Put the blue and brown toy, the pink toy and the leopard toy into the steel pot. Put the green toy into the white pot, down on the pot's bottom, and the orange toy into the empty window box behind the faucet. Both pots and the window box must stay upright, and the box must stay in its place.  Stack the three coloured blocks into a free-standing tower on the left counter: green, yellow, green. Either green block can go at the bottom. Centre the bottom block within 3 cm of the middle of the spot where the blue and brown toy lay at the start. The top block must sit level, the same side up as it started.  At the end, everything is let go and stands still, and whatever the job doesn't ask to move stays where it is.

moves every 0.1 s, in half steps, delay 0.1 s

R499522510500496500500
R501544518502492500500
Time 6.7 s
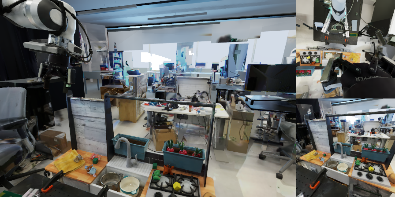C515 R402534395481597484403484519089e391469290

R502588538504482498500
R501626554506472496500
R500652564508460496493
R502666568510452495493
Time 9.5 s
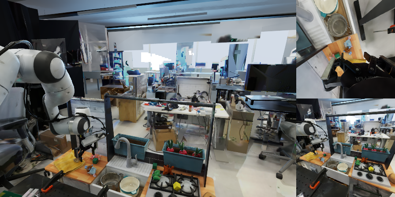C515 R402656448499600499439499421082e402505370

R506500506
R504500504
hold
hold
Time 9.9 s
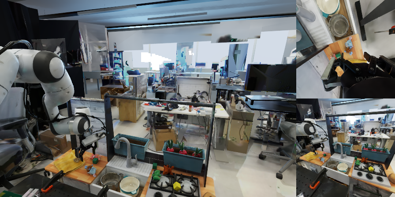C515 R403656448500600500440500420082e402505370

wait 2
R502532508
R505564514500502502500
R507598520
R507622526500504500500
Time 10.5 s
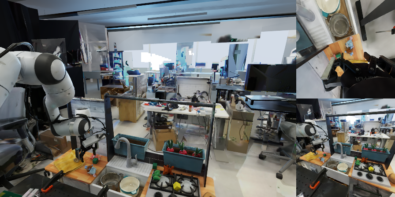C515 R404659449500600500440500420082e402508372

R505614522
R503598520
R499570512
R498546506
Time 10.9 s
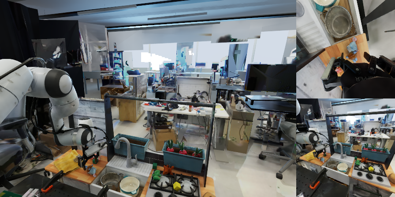C515 R404677450500600500440500420082e402521378

R498522504
R500506504
R500498504
R500496504
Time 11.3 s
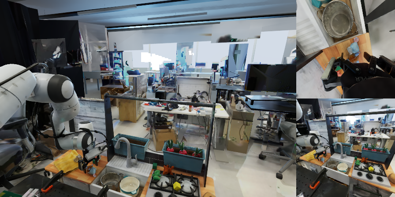C515 R404680451500600500440500420082e402525380

R500496502498502500460
R500498500498502500460
R498498498498502500460
R498500496498502500460
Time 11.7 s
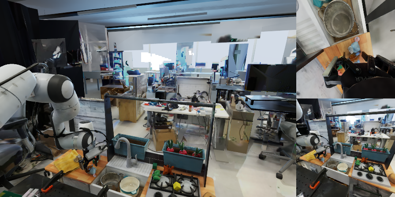C515 R404680451500600501440501420065e402525380

R498500496498502502460
R498500496498502502460
R498500496498502502460
R498500496498502502469
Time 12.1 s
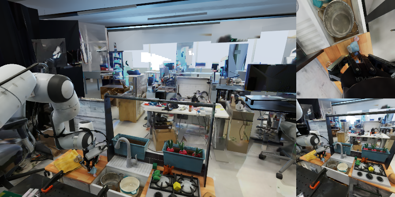C515 R404680451501600501439501421029e402525380

R498500496498500502472
R498498498498500502472
R498498498500500502472
hold
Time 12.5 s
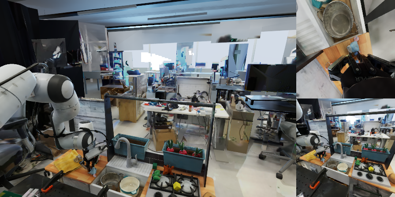C515 R404680451501600500439500421028e402525380

hold
hold
hold
hold
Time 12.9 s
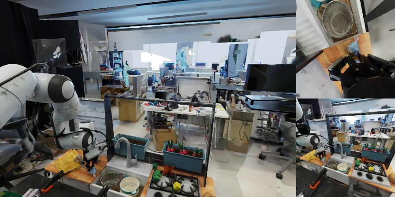C515 R404680451500600500438500421028e403525380

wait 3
R508476498500504498490
R514452497500508498490
R559440483500522498490
R602434468498536500490
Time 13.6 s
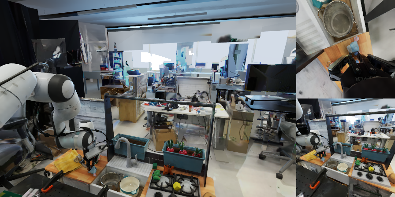C515 R406677452500600501437501423028e405523378

R645452450498550500490
R670474441496558500490
R647506446496552500490
R615532456498542500490
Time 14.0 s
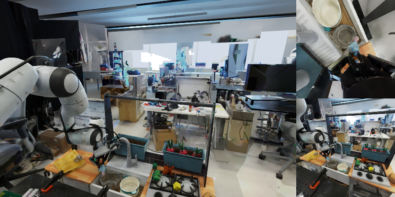C515 R426672447500600501422500437027e412519376

R566540474498530500490
R535544488500520500490
R514534503502514498490
R507522512502510498490
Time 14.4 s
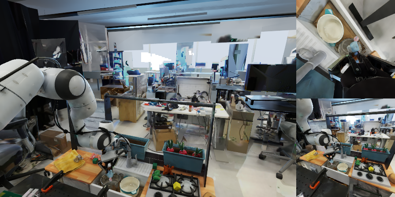C515 R438676441499600498415498448027e418520374

R507514516504508498490
R507508518504506498490
R505508516504506498490
R505508512504506498490
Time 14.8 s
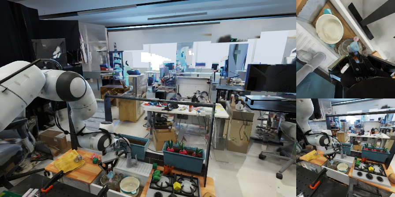C515 R438677442499600498414498450027e419522375

R503508510
R504508508
R502506504
hold
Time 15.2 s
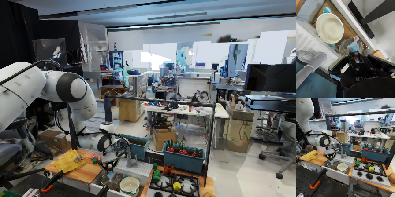C515 R438678443499600500413499451027e418523375

hold
hold
R502496498
R502496498
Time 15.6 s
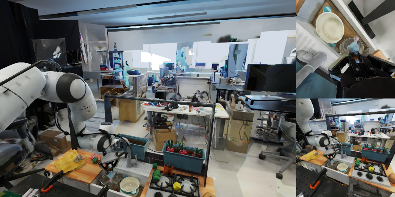C515 R438679443500600500413500451027e418523376

hold
hold
hold
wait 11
R498500496
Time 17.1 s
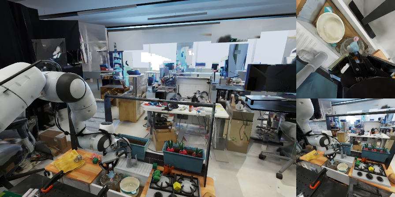C515 R439678443500600500413500451027e418524376

R494530506
R489558513
R489592515
R493618520
R497618520
R501608522
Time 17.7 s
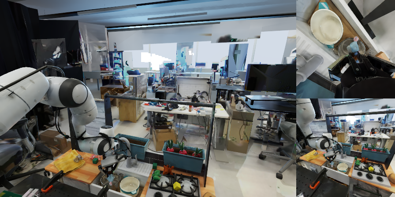C515 R437687442499600498413498451027e418529378

R501584524
R503564526
R503544526
R501530522
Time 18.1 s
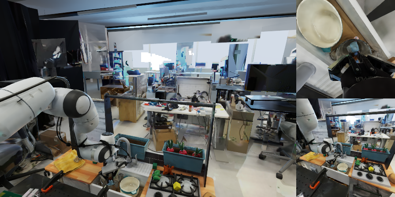C515 R437697443499600498413498451027e418539379

R499522518502500498522
R499520516502500498522
R499520514502500498522
R497520512502500498515
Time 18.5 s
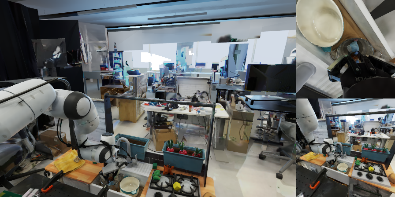C515 R438698444499600499413499451039e418541380

R497520510502500498506
R500514506
R502508504
R504502502
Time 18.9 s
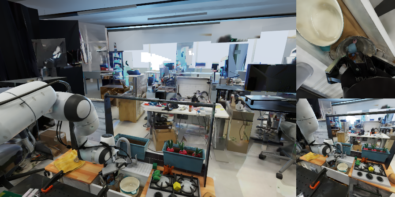C515 R437700445499600500413499451049e418543380

R504498500
R504496498
R504496498
R502496496
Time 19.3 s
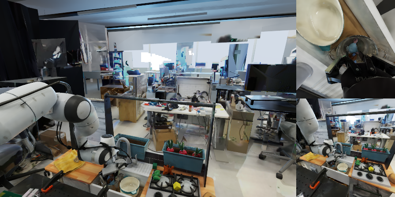C515 R437701446500600500413500451049e418544380

R502496496
R502496496
R500496496
R500496498
R498496498
R498496498
R498496498
R498496498
R498496498
R498496498
R498496496
R500498496
R500498496
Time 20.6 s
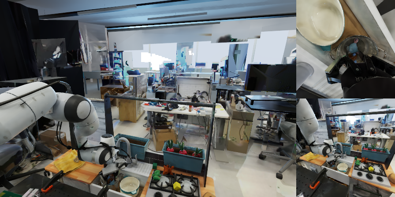C515 R437700446500600500413500451049e418544380

hold
hold
hold
hold
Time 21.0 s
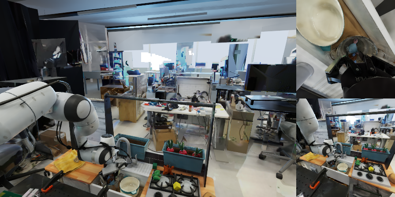C515 R438700445500600500413500451049e418543380

hold
R500476500504496498500
R500452502508492494500
R494406504521480487500
R488368505533468482500
R453352511539460478500
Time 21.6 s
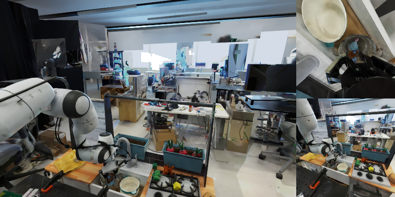C515 R438691449505599511416510446049e415536379

R423352516539456476500
R392370526529464482540
R374390539517474487540
R369410557506486492537
